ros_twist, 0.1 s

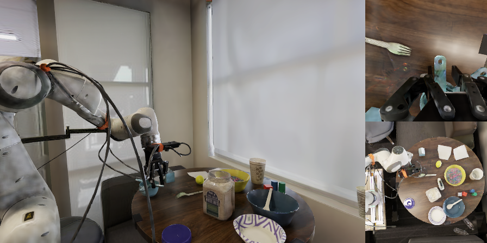R 394 177 75, 7 -24 -97, -97 -26 -1, 42. Camera 162 -565 409, 44 90 -7, 90 -44 -2

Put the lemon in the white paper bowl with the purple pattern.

twist: {linear: {x: 0.023, y: 0.041, z: 0.192}, angular: {x: 0.05, y: 0.00, z: -0.16}}
gripper: {position: 0.074}
